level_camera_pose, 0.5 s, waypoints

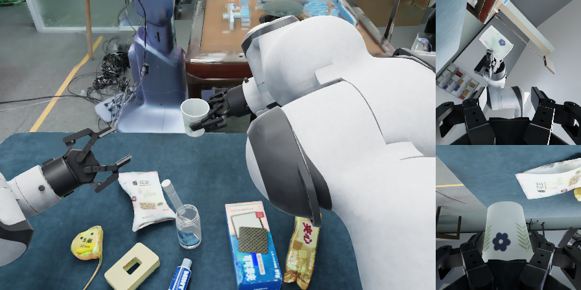R -61 544 696, -87 48 11, -13 -1 -99, 64. L -231 503 545, 81 -14 58, -47 -75 47, 60. Camera 747, -1 68 73, 100 1 0
R485636424413548511487499401064 L442626386581486558453425547060

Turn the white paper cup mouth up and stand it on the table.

R487667430419557513484500401064 L440641384568538562463445575060
